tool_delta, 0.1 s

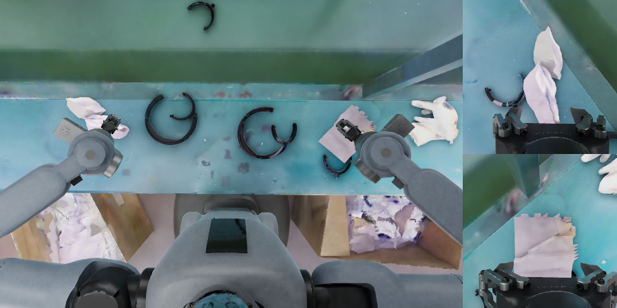R 345 971 5, 12 99 12, 74 0 -68, 103. L -375 978 24, -25 95 18, 57 -1 82, 78. Camera 1066, -1 100 -4, 100 1 0

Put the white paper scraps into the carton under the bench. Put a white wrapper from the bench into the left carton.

R500500500500500500501 L500499501500500500499
